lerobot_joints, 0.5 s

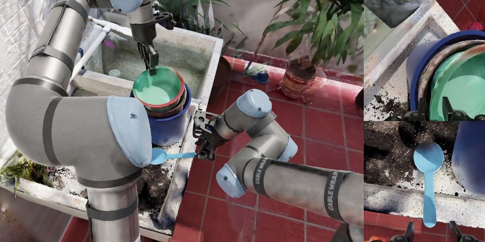R joints -51 -96 -132 -22 105 -39, 422 -43 100, 10 41 -91, 98 -18 2, 48. L joints -94 -127 -50 -110 85 62, 655 100 253, -28 -7 -96, -87 -41 29, 26. Camera 1 42 884, 57 -4 -82, -7 -100 0
{"right_j1.pos": -50.8, "right_j2.pos": -96.0, "right_j3.pos": -131.5, "right_j4.pos": -22.5, "right_j5.pos": 105.2, "right_j6.pos": -38.7, "right_grip.pos": 54, "left_j1.pos": -94.2, "left_j2.pos": -127.0, "left_j3.pos": -49.6, "left_j4.pos": -109.5, "left_j5.pos": 84.9, "left_j6.pos": 61.7, "left_grip.pos": 29}

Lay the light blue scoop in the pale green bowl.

{"right_j1.pos": -50.8, "right_j2.pos": -96.0, "right_j3.pos": -131.5, "right_j4.pos": -22.5, "right_j5.pos": 105.2, "right_j6.pos": -38.7, "right_grip.pos": 55, "left_j1.pos": -92.4, "left_j2.pos": -127.9, "left_j3.pos": -40.7, "left_j4.pos": -117.7, "left_j5.pos": 85.3, "left_j6.pos": 63.4, "left_grip.pos": 75}
